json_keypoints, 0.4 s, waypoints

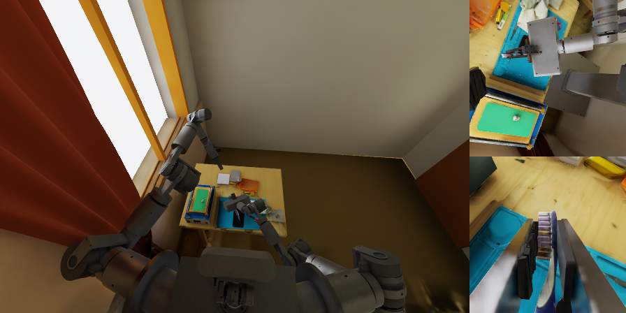R 555 68 56, 63 37 -68, 49 -87 -2, 13. L 571 138 418, -28 -45 -85, -81 -35 46, 96. Camera -103 4 1277, 65 4 -76, 8 -100 1
{"right": {"points": [479.1, 23.3, 137.4, 546.7, 82.6, 56.2, 563.0, 53.5, 55.4]}, "left": {"points": [604.6, 192.7, 519.7, 523.8, 117.8, 444.8, 617.9, 158.8, 391.6]}}

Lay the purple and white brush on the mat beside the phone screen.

{"right": {"points": [455.8, 61.4, 137.2, 537.4, 93.2, 54.5, 541.5, 73.6, 53.5]}, "left": {"points": [604.5, 192.5, 519.6, 523.5, 117.7, 444.7, 618.0, 158.8, 391.4]}}
